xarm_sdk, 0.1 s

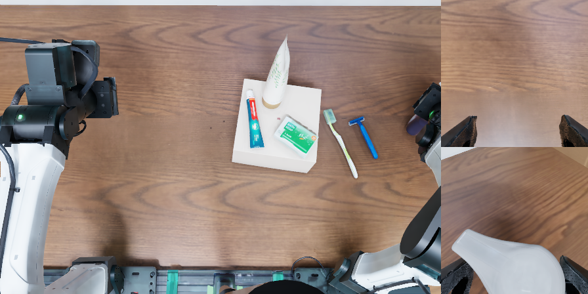R 402 -500 136, 68 -48 -56, -57 -82 0, 62. L 358 251 253, 64 -1 -77, 0 -100 1, 60. Camera 19 13 895, 33 0 -94, 1 -100 0
right.set_servo_cartesian([401.9, -499.8, 135.6, 179.8, -56.0, -34.8])
right.set_gripper_position(566)
left.set_servo_cartesian([357.6, 251.1, 253.1, 179.1, -39.7, 0.4])
left.set_gripper_position(548)

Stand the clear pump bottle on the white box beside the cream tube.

right.set_servo_cartesian([399.7, -502.2, 123.0, 180.1, -54.6, -36.3])
right.set_gripper_position(195)
left.set_servo_cartesian([357.3, 250.8, 253.0, 179.1, -39.7, 0.3])
left.set_gripper_position(540)
